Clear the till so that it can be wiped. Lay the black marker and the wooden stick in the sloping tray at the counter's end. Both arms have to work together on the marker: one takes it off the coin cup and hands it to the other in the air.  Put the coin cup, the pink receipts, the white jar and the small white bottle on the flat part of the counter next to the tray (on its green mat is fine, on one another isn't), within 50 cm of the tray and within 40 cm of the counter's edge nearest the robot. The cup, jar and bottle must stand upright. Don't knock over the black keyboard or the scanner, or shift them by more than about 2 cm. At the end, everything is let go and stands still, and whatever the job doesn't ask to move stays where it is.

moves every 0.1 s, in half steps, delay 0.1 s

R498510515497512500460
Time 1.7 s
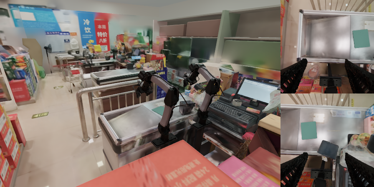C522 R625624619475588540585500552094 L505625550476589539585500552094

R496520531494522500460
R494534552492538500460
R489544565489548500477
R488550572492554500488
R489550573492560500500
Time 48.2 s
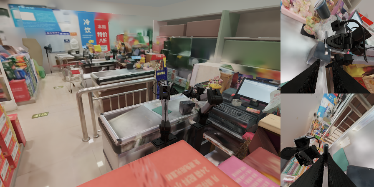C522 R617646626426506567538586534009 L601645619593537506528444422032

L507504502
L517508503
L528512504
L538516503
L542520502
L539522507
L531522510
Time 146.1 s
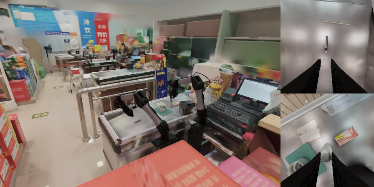C522 R594674651493590542600506504039 L480689577549581531555498416028

R502478493
R502472493
R502468493
R503462492
R505458490
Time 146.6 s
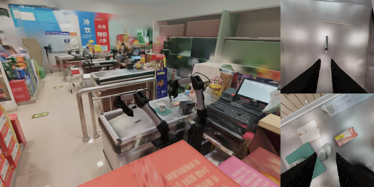C522 R594674651493590542600506504050 L480689577549581531555498416028

R510458490497502500500
R515456489
R520456489499504501500
R526456490499506501500
R524458491500506500500
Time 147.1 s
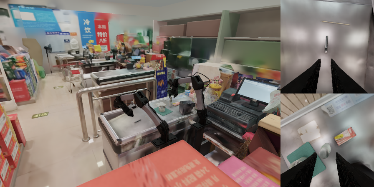C522 R594672651494591541600505504050 L480689577549581531555498416028

R519458491
R516460493
R514460495
R513460493501504504500
R512460495501504504500
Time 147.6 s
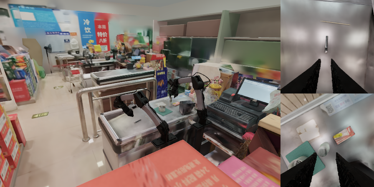C522 R595671650495591540600504504050 L480689577549581531555498416028

R511464498503504503500
R507478499
R506496497
R503506497
R501506499
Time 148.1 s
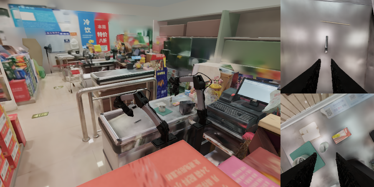C522 R596665650494590542600505504050 L480689577549581531555498416028

R499506501
R499506501
R499506501
R499504501
R499504501
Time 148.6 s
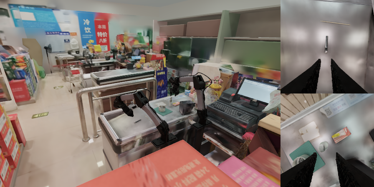C522 R597666649494591542600505503050 L480689577549581531555498416028

R499504501
R499504501
R499504501
R499504501
R499504501
R500504503
R499504501
R499504501
R499504501
R518494499499504501500
R538484497499510501500
R563472491497516500540
R580462480497520500540
R587450468496522498521
R566460466496516498500
R568468461494516497500
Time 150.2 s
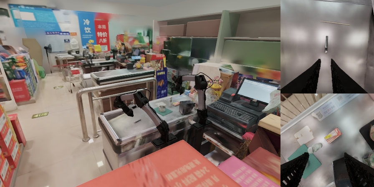C522 R608661651498591543599506491090 L480689577549581531555498416028

R574474459492518497500
R589470455492522497500
R576472459494518497500
R575474455494518497500
R577478450492518497500
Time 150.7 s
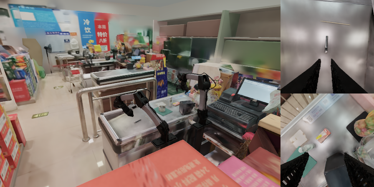C522 R620655648503591542598506479090 L480689577549581531555498416028

R587476447492522497500
R571480453492518497500
R568480450493518496500
R570482446493518496500
R581482443493522496500
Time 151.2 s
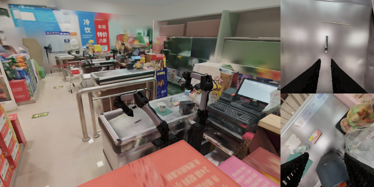C522 R634650644510591540594505466090 L480689577549581531555498416028

R590478438493526496500
R589478437493526496500
R576484438492522497500
R576488435492522497500
R576490432490524495500
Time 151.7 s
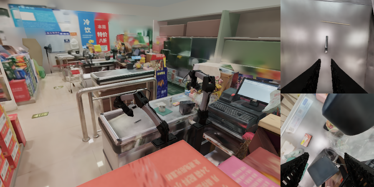C522 R650646638517591538588504452090 L480689577549581531555498416028

R579490429492524494500
R562492437493518496500
R560494436493520496500
R562494434492522494500
R572494428492526494500
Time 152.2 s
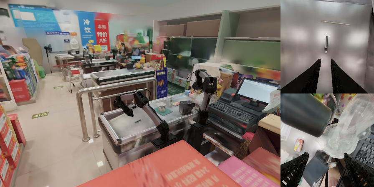C522 R664643630524591535578503438090 L480689577549581531555498416028

R556494437492520494500
R556496434493520496500
R558496433493522496500
R566496425492526494500
R545498439490516495500
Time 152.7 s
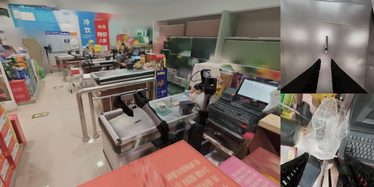C522 R679640621533590528563501422090 L480689577549581531555498416028

R542500439490516495500
R548502437490518495500
R556500428492522494500
R561498422492526494500
R559498423493526493500
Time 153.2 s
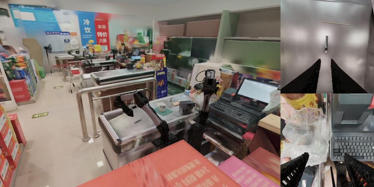C522 R692639612540589521547499412090 L480689577549581531555498416028

R555500427493526493500
R555502427493526493500
R556502431495526491500
R556500434496526493500
R559498437499526490500
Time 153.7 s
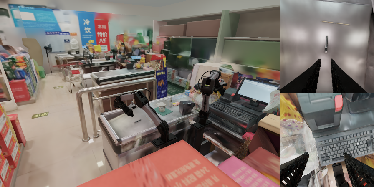C522 R705640598546588508526495403090 L480689577549581531555498416028

R560498438499528490500
R562500440498526489500
R560502438498528489500
R562506437498528489500
R559510443497526491500
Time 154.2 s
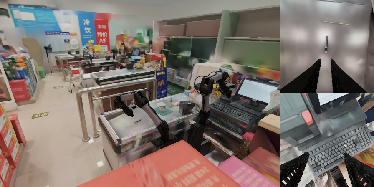C522 R717639585551586497502496400090 L480689577549581531555498416028

R560512441497526491500
R562514440497526491500
R547512456496518493500
R547512454496518493500
R547514448497520491500
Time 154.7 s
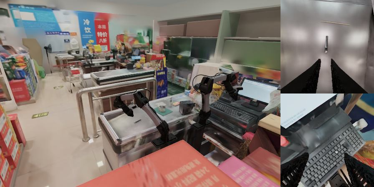C522 R727640573553584487481496402090 L480689577549581531555498416028

R541512456499518493500
R543514446497520491500
R547516442497522491500
R541514451499520493500
R545518439499522493500
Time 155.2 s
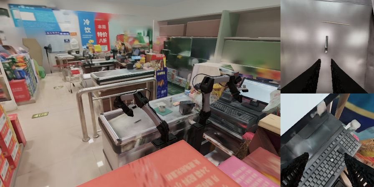C522 R734641564554582480468498405090 L480689577549581531555498416028

R545518439499524490500
R542516445499522490500
R543520438499524490500
R546524435500524489500
R542524434502524490500
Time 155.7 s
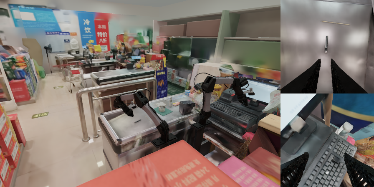C522 R742644550553579470452499413090 L480689577549581531555498416028

R542528431502524490500
R542528431500524489500
R541530432500524489500
R541534429502524490500
R538536426502524490500
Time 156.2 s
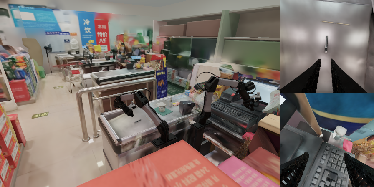C522 R748648537550578462438502421090 L480689577549581531555498416028

R537538425500524489500
R535540426500524489500
R537544428500522489500
R535548429502522490500
R531550430502520490500
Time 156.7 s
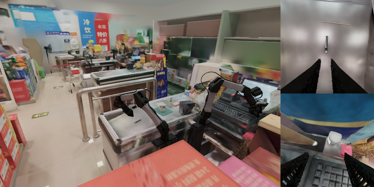C522 R754656520546576455425505434090 L480689577549581531555498416028

R526548437500518492500
R525542447500514492500
R521538458500512492500
R517534465500508494500
R514530471500506494500
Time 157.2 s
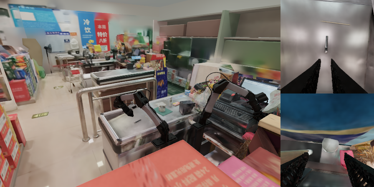C522 R758664509542576450419508443090 L480689577549581531555498416028

R511528476499506496500
R511526482
R508526485500504497500
R505526485
R503526483501504499500
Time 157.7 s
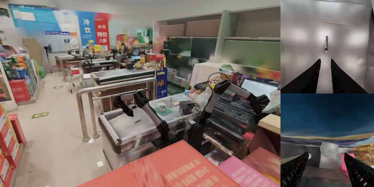C522 R760667505542575449417509445090 L480689577549581531555498416028

R505528485
R505524490
R504520496
R504514499
R503514500
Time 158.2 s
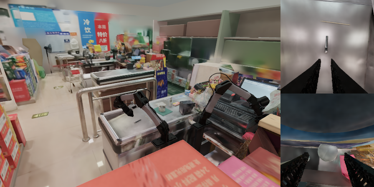C522 R760669503541575448416509447090 L480689577549581531555498416028

R503514500
R503514500
R501514501
R501512501
R501508501
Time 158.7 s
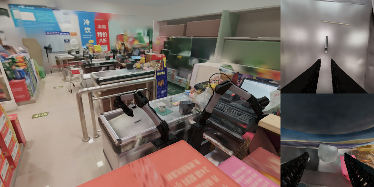C522 R760670503541574448416510447090 L480689577549581531555498416028

hold
hold
hold
hold
hold
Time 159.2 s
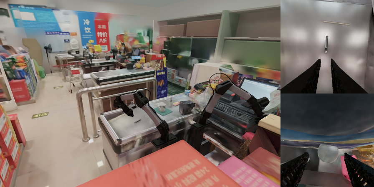C522 R760671503542574448416510447090 L480689577549581531555498416028

hold
R500510497
R499520493
R500528492
R503530492
R507528493
R509526495
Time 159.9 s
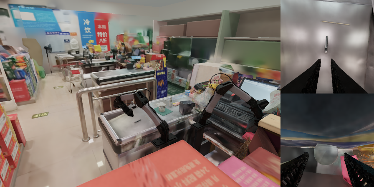C522 R760675502541575449416510447090 L480689577549581531555498416028

R510524493
R509524492
R509514495
R507506496
R506498497
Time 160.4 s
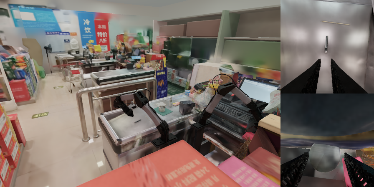C522 R760681501541575449415510448090 L480689577549581531555498416028

R504496499
R503496500
R501498499
hold
hold
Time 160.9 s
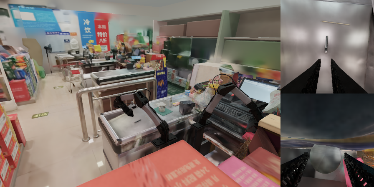C522 R761681501542575448416511447090 L480689577549581531555498416028

hold
hold
R500500500500502500460
R500500500500502500460
R500500500500502500479
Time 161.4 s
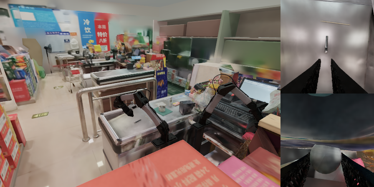C522 R761681500542575448416510447069 L480689577549581531555498416028

R500500500500502500484
R500500500500502500484
R500500500500502500484
R497490506
R493480510
R483442526496500498490
R473406541492498497490
R464374552485496495490
R467346553476494486490
R467332544471494481490
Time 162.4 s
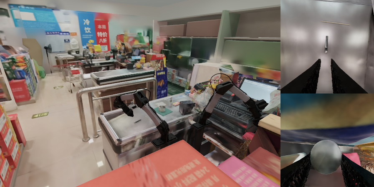C522 R758675507542575449418507444067 L480689577549581531555498416028

R463336537470494482490
R462354533471492486490
R464368531474492489490
R467384526476492492490
R470394520479492492490
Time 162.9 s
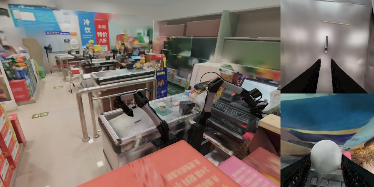C522 R754654515551566445423506437067 L480689577549581531555498416028

R474396516482492492490
R478392515483494488490
R483390514484494485490
R485388514484494482490
R488396508486496483490
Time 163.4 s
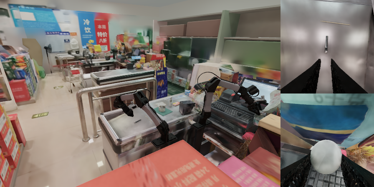C522 R750649519551566445426500432067 L480689577549581531555498416028

R491408505489498483490
R493416504489500483490
R494420503491500481490
R494420503491500481490
R494420503491500481490
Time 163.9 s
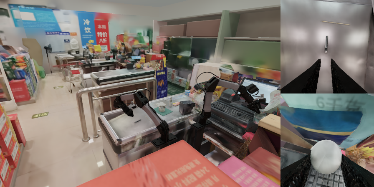C522 R750646520552565444427499431067 L480689577549581531555498416028

R496428501492500483490
R497446497493502487490
R500476494496502493490
R502502496
R503512497
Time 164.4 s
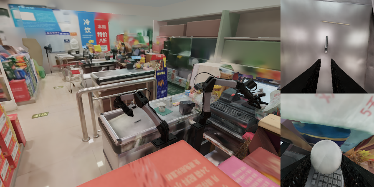C522 R749635520557558442427503431067 L480689577549581531555498416028

R503512500
R503510500
R503510500
R503510500
R503510500
R503510500
R504506499
R504502499
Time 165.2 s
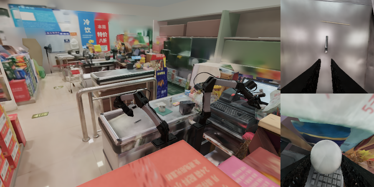C522 R749636520557558442428502431067 L480689577549581531555498416028

R504500499
R503502500
hold
R501504499
R501504499
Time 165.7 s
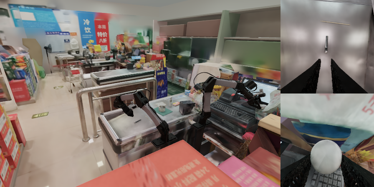C522 R749636520558558442428503431067 L480689577549581531555498416028

R500504500
R497494508500498503490
R494484517500494503490
R486472526498490504490
R480460537498486504490
R468446557497480506490
R456428571498476504490
R458432555500482500490
R453440558501480501490
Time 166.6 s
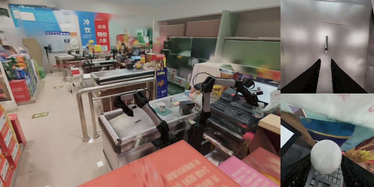C522 R748633528561559447434500425067 L480689577549581531555498416028

R445456562501480507490
R439464578502474511490
R445464565504478510490
R441464560505480509490
R434470561505480509490
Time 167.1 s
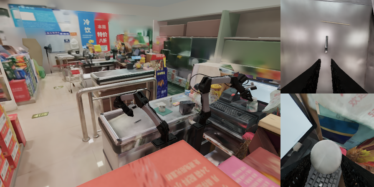C522 R742627541566561456445498416067 L480689577549581531555498416028

R428474575507474510490
R439476554507482507490
R437476550507482507490
R433478554508482509490
R424480568507476510490
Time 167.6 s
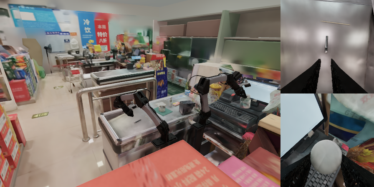C522 R734625553568565467458497409067 L480689577549581531555498416028

R436478549507482507490
R432480541507482507490
R428482543505482509490
R419482559507474510490
R428482546505480509490
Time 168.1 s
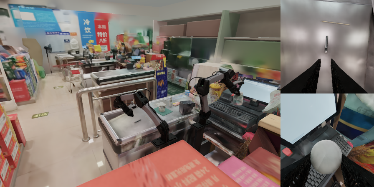C522 R726624566570568480474498403067 L480689577549581531555498416028

R426484538505480509490
R421486538504478510490
R413486545504474510490
R408486545504470510490
R408486539504470510490
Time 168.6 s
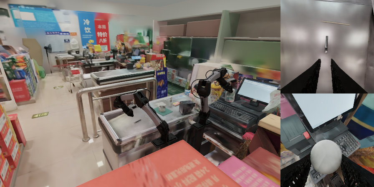C522 R716623579570571494492500400067 L480689577549581531555498416028

R411488534503472509490
R410490532501472510490
R410490529501470510490
R417490520500474508490
R417490514498474507490
